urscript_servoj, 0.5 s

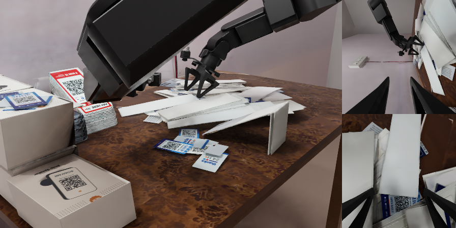R joints -59 18 84 -40 -53 39 26, 562 -88 52, 20 50 -85, 92 -39 -1, 99. L joints 38 -44 -65 65 -28 28 57, 470 189 185, 23 -97 0, 1 0 -100, 39. Camera -189 734 358, 68 -65 -33, -69 -72 -1
servoj([-1.0307, 0.3148, 1.4680, -0.7036, -0.9185, 0.6760, 0.4497]) # right
rq_move(3) # right
servoj([0.6559, -0.7721, -1.1432, 1.1288, -0.4816, 0.4944, 0.9977]) # left
rq_move(155) # left

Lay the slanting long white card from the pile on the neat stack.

servoj([-1.0344, 0.3155, 1.4546, -0.7089, -0.9246, 0.6667, 0.4476]) # right
rq_move(1) # right
rq_move(152) # left
